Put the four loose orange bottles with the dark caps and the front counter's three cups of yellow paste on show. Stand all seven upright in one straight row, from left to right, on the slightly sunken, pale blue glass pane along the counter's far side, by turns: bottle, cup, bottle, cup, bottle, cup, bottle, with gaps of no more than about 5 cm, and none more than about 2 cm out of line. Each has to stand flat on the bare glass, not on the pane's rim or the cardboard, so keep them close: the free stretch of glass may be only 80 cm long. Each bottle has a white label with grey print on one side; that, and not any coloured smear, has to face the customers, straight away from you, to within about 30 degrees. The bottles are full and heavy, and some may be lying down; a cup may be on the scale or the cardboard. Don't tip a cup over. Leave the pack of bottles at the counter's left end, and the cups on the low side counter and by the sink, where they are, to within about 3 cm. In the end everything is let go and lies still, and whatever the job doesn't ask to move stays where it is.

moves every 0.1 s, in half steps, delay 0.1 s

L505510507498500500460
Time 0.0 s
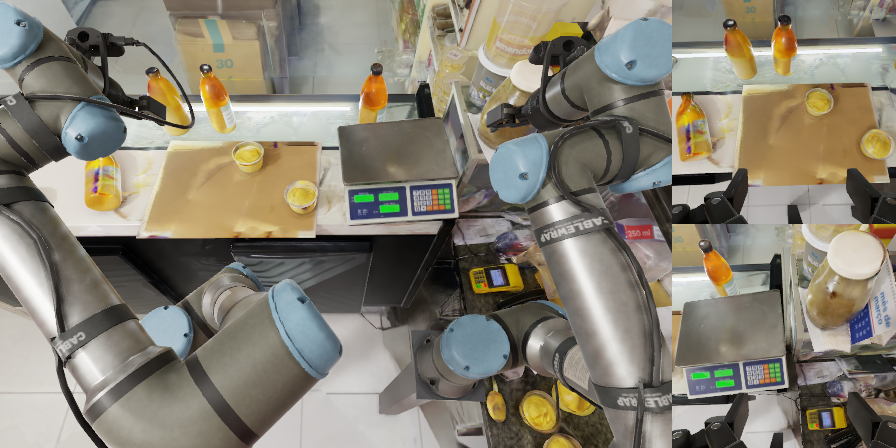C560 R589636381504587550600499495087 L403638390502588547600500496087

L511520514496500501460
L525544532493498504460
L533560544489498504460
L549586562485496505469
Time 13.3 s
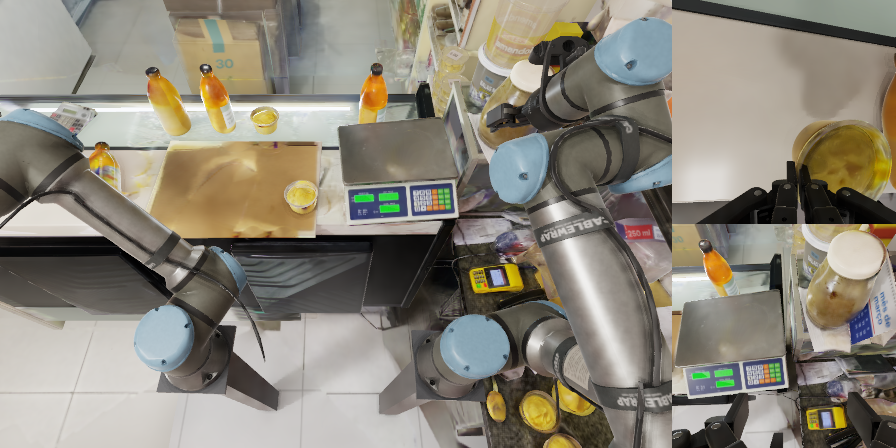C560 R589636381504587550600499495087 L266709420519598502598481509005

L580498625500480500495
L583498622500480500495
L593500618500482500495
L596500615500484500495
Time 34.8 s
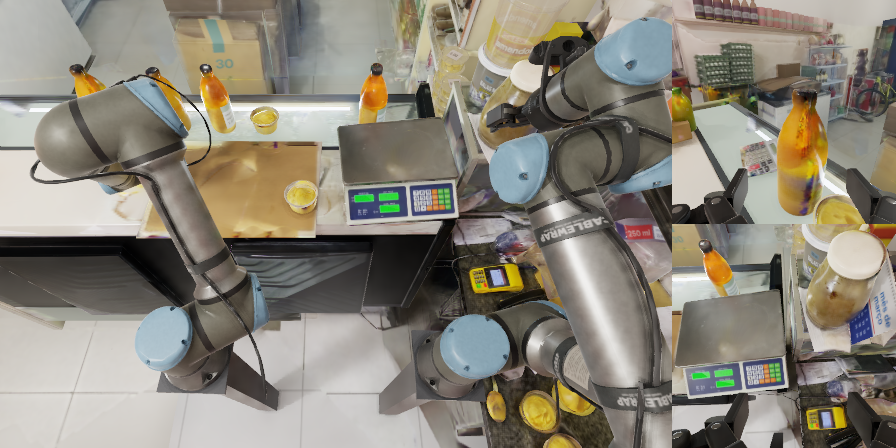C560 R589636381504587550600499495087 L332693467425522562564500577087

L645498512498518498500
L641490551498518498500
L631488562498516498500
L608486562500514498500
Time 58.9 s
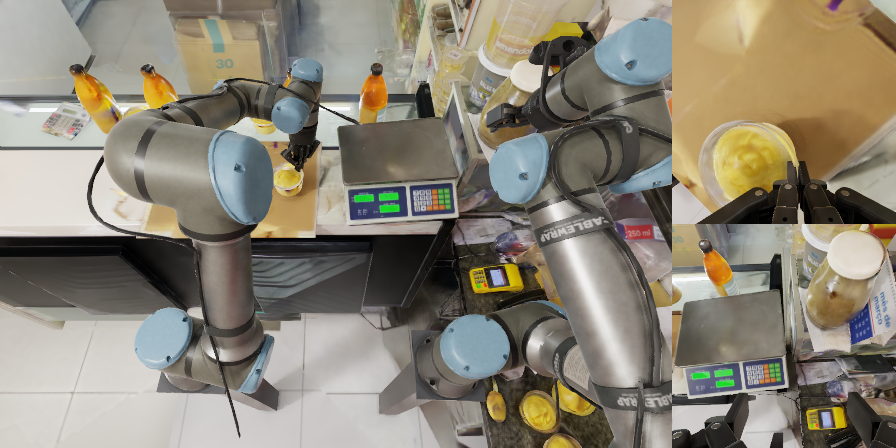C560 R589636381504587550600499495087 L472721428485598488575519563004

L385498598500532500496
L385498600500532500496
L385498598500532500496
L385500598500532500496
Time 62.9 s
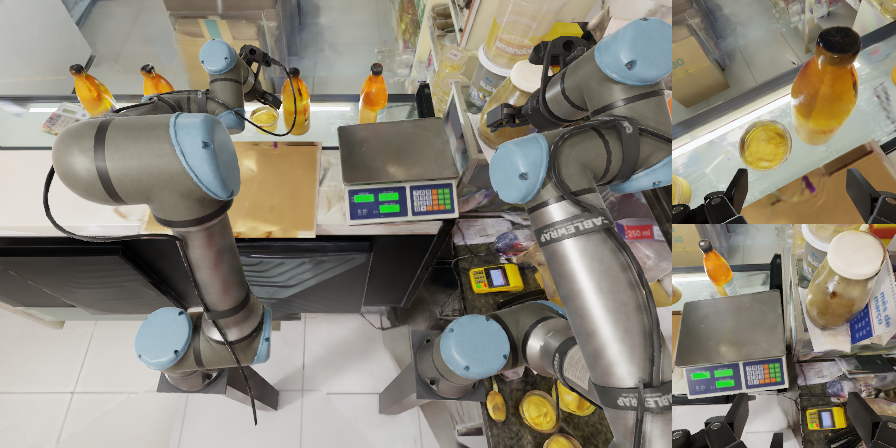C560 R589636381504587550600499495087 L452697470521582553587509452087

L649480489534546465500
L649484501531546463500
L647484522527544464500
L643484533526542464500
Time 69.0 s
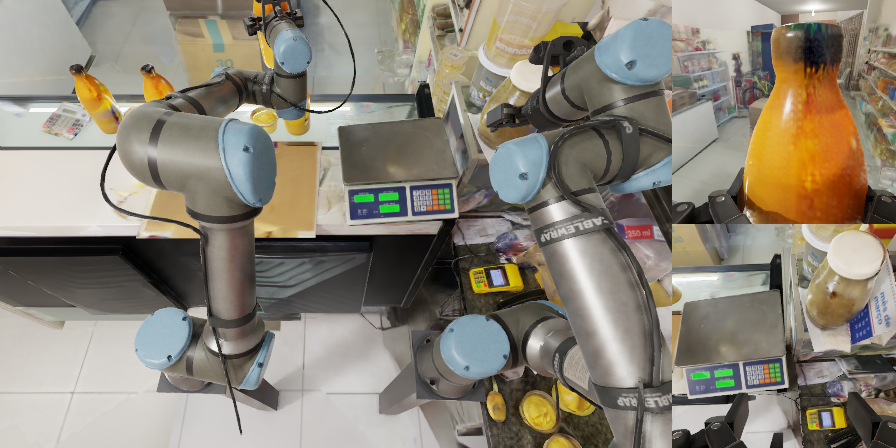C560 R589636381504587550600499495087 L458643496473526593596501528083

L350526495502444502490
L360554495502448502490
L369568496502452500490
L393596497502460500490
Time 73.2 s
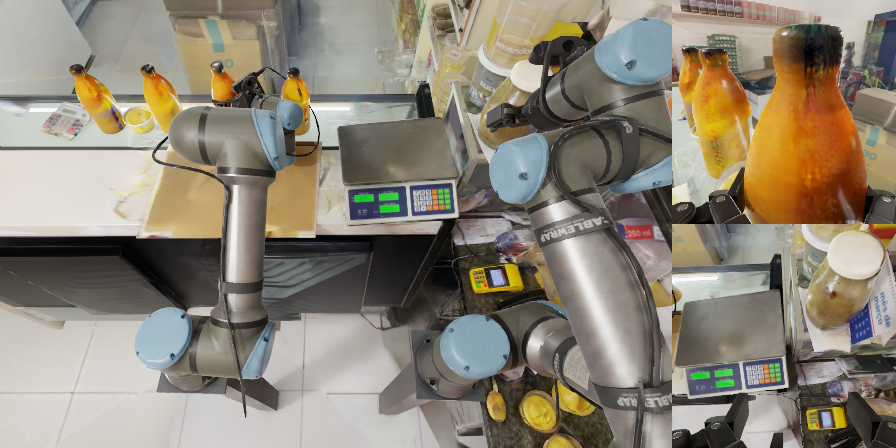C560 R589636381504587550600499495087 L409709494423524560561500579083

hold
hold
hold
L507494495
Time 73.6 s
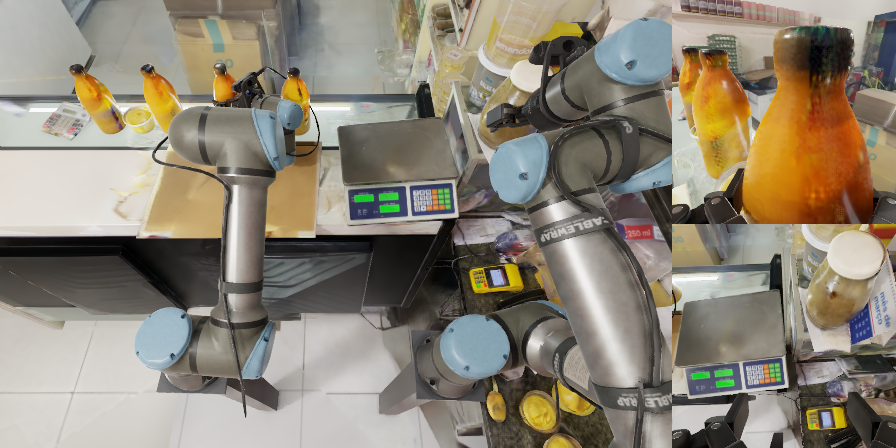C560 R589636381504587550600499495087 L409708494423524560561500579087

L512484489
L528462478
L539444470
L551418459
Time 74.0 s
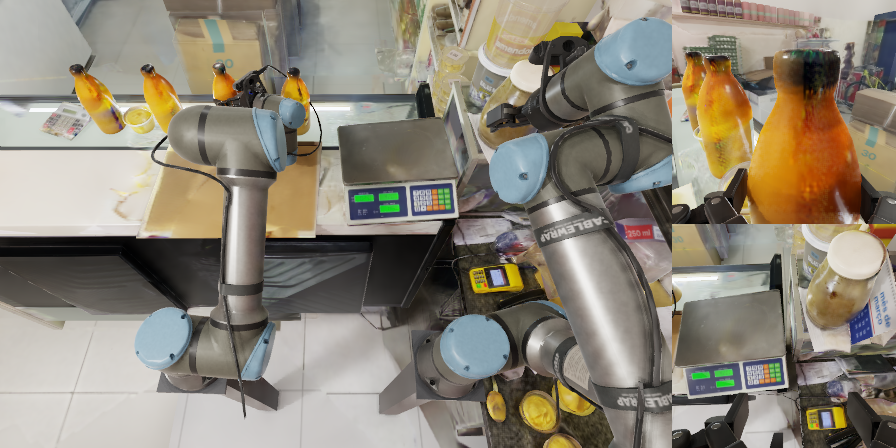C560 R589636381504587550600499495087 L412705492423524559561500579087

L555402456
L555388456
L551386461
L542398467
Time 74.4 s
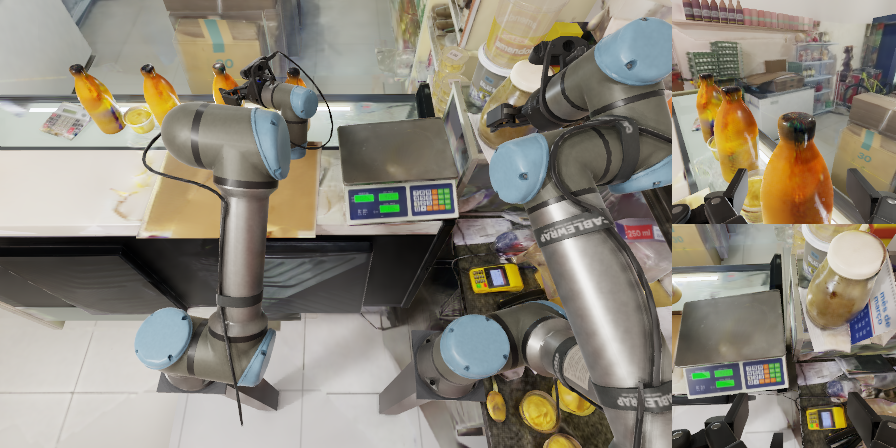C560 R589636381504587550600499495087 L421690485423524559561500579087

L535412473
L524440479
L517456484
L509480492
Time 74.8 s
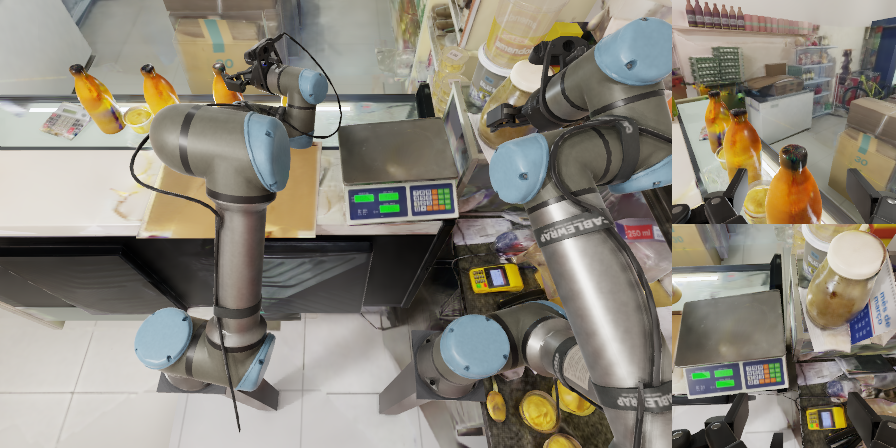C560 R589636381504587550600499495087 L428673480423524560561500579087

L504490497
hold
hold
hold
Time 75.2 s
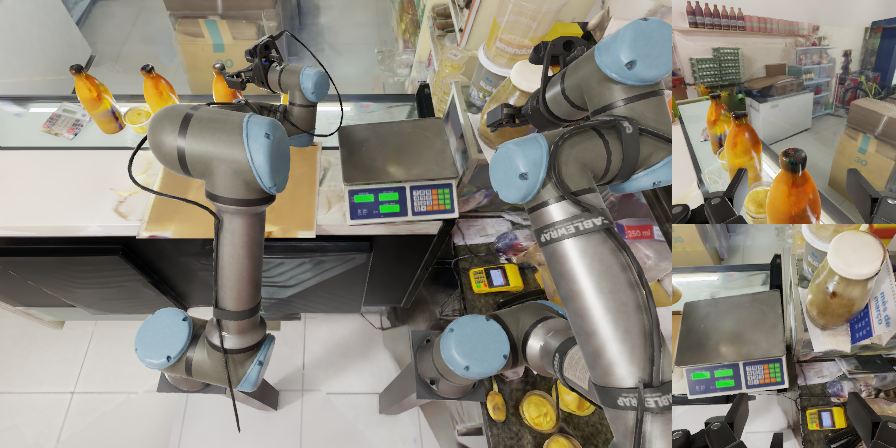C560 R589636381504587550600499495087 L429671479423524560561500579087

hold
hold
hold
hold
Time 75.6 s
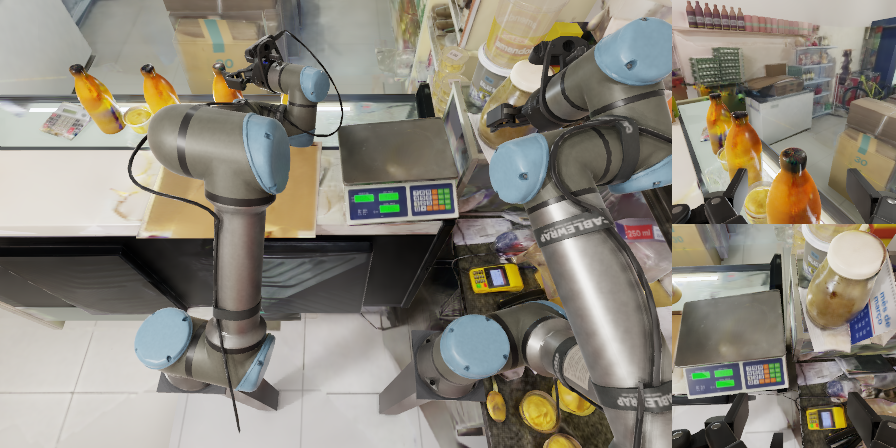C560 R589636381504587550600499495087 L429671479423524559561500579087

hold
hold
hold
hold
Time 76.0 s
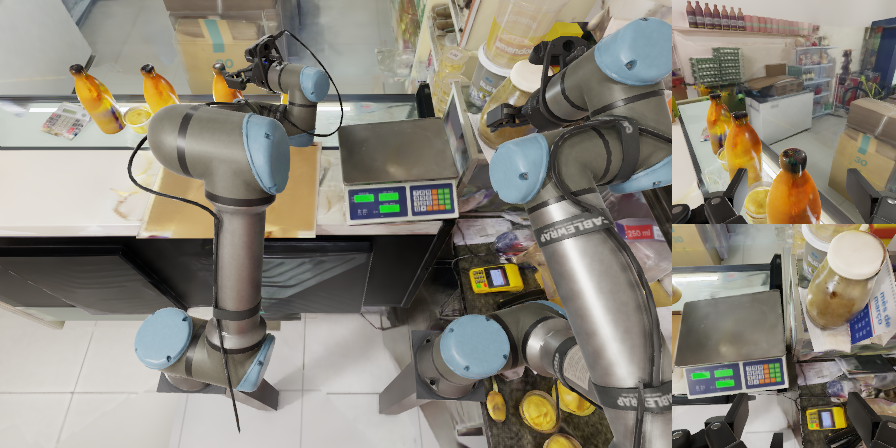C560 R589636381504587550600499495087 L429671479423524560561500579087

hold
hold
hold
hold
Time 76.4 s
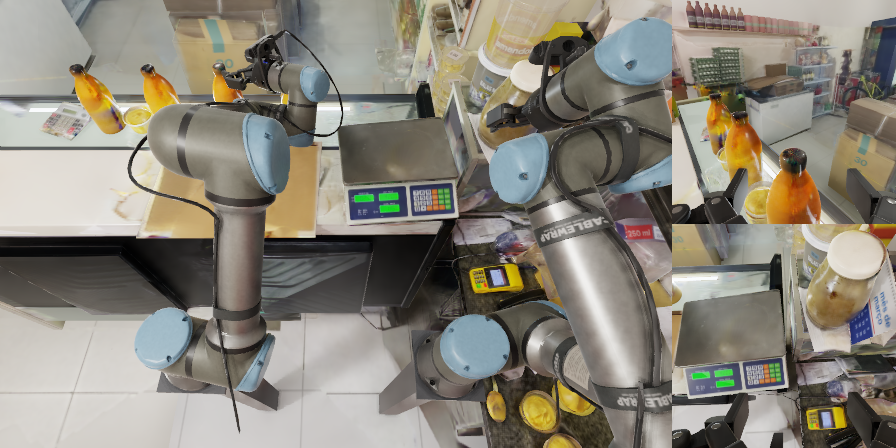C560 R589636381504587550600499495087 L429671479423524560561500579087

done
